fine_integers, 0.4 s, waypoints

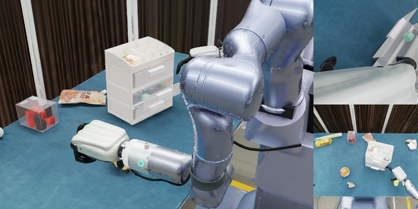R 357 -231 132, 9 57 -81, 85 38 37, 105, tips -7 67 139, -11 157 137, -22 84 85, -38 77 76, -54 79 68. L 315 374 199, 44 -43 -79, 89 7 46, 103, tips -5 65 140, 3 154 140, 18 82 84, 32 76 70, 49 80 63. Camera -134 905 700, 43 -76 -48, -87 -49 0
35658,-23098,13203,-13989,-24253,-8385,10500,-652,6723,13902,-1059,15688,13724,-2227,8438,8517,-3774,7734,7626,-5431,7898,6795,31464,37420,19861,17942,17180,312,10300,-515,6505,13963,274,15444,14048,1849,8157,8356,3152,7608,6984,4894,8031,6301

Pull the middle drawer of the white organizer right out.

36528,-21812,12012,-13843,-24082,-8207,10500,-651,6723,13902,-1059,15688,13724,-2227,8438,8517,-3774,7734,7626,-5431,7898,6795,31464,37420,19861,17942,17180,312,10300,-515,6505,13963,274,15444,14048,1849,8157,8356,3152,7609,6984,4894,8031,6301
